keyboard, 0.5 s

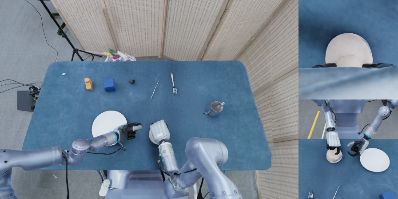R 52 784 125, -4 100 -4, -43 1 90, 47, tips -16 96 113, -31 136 133, -29 79 78, -42 81 65, -57 77 56. L -50 738 153, 89 -16 43, -4 91 42, 30, tips 12 92 115, 30 119 143, 31 72 91, 42 74 73, 59 72 65. Camera 849, 0 93 38, 100 1 0

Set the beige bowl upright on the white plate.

R> d6 r22 w31 k8 e1 j18 x47 L> z5
